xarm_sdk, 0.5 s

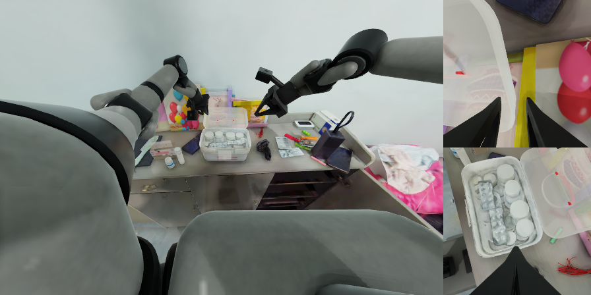R 464 -64 213, 23 62 -74, 95 -31 4, 0. L 643 156 114, 31 -25 -92, 25 95 -17, 26. Base. Camera 67 61 452, 69 2 -72, 0 -100 -2
right.set_servo_cartesian([464.4, -64.2, 212.6, 177.0, -41.8, 73.9])
right.set_gripper_position(0)
left.set_servo_cartesian([643.2, 155.5, 114.0, -169.3, 20.9, 169.3])
left.set_gripper_position(243)
base.move(0.0, 0.0, 0.0)

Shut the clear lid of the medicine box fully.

right.set_servo_cartesian([464.7, -64.5, 212.6, 176.9, -41.8, 73.9])
left.set_servo_cartesian([644.1, 154.1, 116.6, -169.5, 21.1, 169.3])
left.set_gripper_position(88)
